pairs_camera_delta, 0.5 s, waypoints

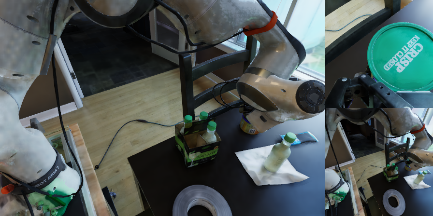R 363 18 704, 17 12 98, 98 13 -18, 81. Camera 573, -3 -75 -66

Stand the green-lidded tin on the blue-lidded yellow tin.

position x=+2 y=+2 z=+1 rotation rx=-0.4 ry=+0.3 rz=-0.1 grip=-36
